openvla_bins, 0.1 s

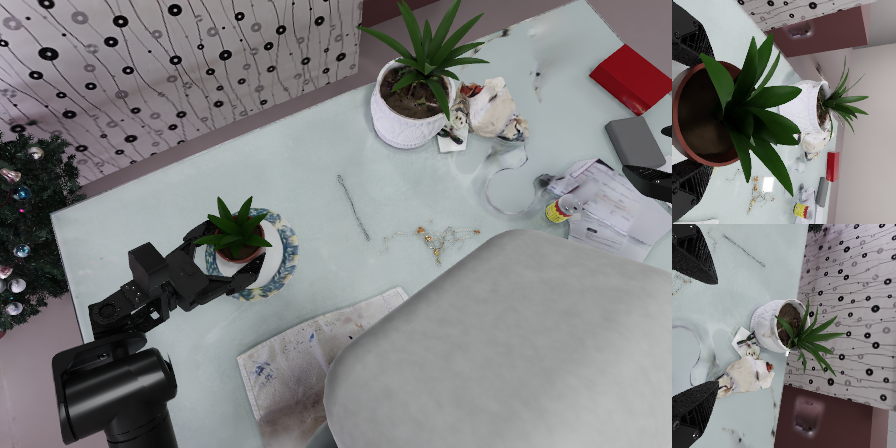R 451 -114 559, -52 -41 75, 77 -61 20, 92. L -157 26 685, 64 -48 61, 71 67 -23, 78. Camera 858, 0 -31 -95

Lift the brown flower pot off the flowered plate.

128 128 128 128 128 128 255 125 129 124 128 128 128 103
